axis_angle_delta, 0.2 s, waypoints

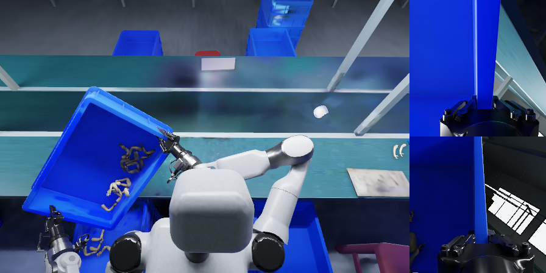R 463 187 407, 73 69 4, 52 -58 63, 16. L 200 663 192, 80 60 -11, -52 59 -62, 16. Camera -95 -22 1165, 57 0 -82, 1 -100 0

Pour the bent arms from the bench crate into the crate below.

right position: -1.2 1.0 1.2; rotation: 0.32 -0.89 0.31 3.3; gripper: 0.0
left position: -1.0 0.5 0.4; rotation: 0.27 -0.91 0.32 3.2; gripper: 0.0
